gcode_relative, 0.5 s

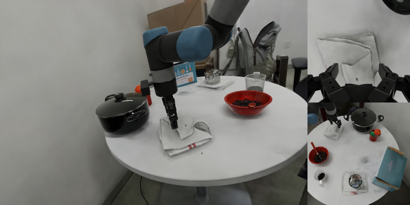R 582 145 75, 0 0 -100, 81 -58 0, 78. Camera 221 449 361, 76 -51 -40, -62 -75 -22

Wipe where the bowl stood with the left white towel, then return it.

G91 G1 X-0.1 Y-0.2 Z-12.7 A0.0 B0.0 C0.3 S59.2
